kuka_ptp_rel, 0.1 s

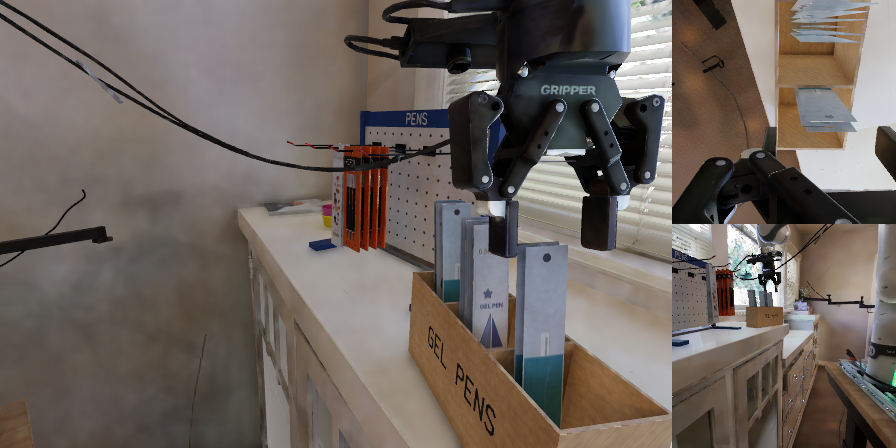R joints -34 2 -4 -104 -10 107 89, 435 -390 190, -10 -14 -99, 83 -55 0, 70. Camera 163 -463 272, 66 70 -27, 73 -68 0

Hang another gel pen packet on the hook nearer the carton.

PTP_REL {A1 -0.03, A2 -0.01, A3 -0.06, A4 -0.38, A5 -0.02, A6 0.39, A7 -0.02}
GRIP(69.7)
